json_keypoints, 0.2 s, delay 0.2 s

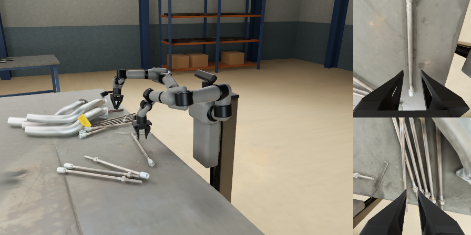R 398 -567 130, 17 15 -97, 6 -99 -14, 24. L 387 -106 84, 0 0 -100, -99 10 0, 39. Base. Camera 948 1423 795, -43 -84 -34, -89 45 0
{"right": {"points": [378.0, -584.7, 247.3, 396.6, -544.9, 133.5, 399.1, -588.1, 127.2]}, "left": {"points": [386.6, -105.9, 204.5, 357.2, -102.9, 84.4, 416.2, -109.1, 84.5]}, "base": [0.0, 0.0, 0.000]}

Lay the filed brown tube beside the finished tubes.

{"right": {"points": [378.0, -584.7, 247.3, 396.6, -544.6, 133.5, 399.2, -588.4, 127.1]}, "left": {"points": [386.4, -105.9, 204.5, 357.2, -102.9, 84.4, 416.2, -109.1, 84.5]}, "base": [8.3, 1.9, 0.002]}
